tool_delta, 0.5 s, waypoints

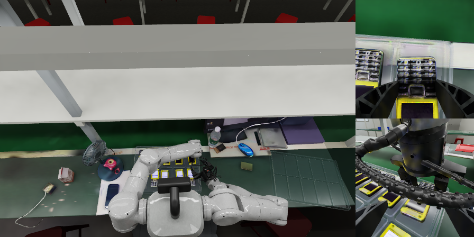R 142 1288 479, -48 34 81, 86 0 51, 80. L 109 1347 588, -2 96 29, 100 -1 10, 55. Camera 1391, 1 83 56, 100 -1 0

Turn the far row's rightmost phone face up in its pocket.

R500500500500500500501 L503505522499507510489
